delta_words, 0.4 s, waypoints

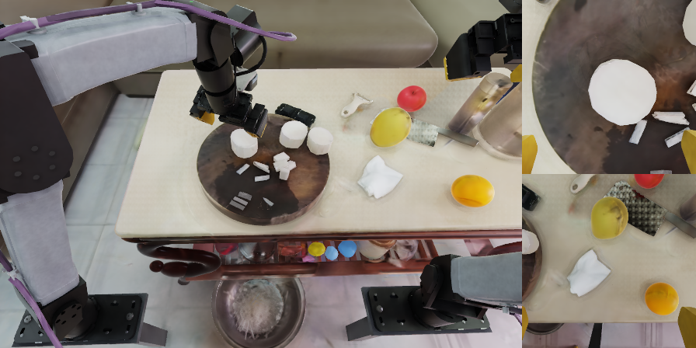R 343 244 362, -2 88 47, 100 1 2, 93. L -59 417 426, 9 97 22, 93 0 -36, 93. Camera 549, 0 82 58, 100 -1 0

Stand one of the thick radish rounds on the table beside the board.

L right 4 up 2 away 2 tipaway 1
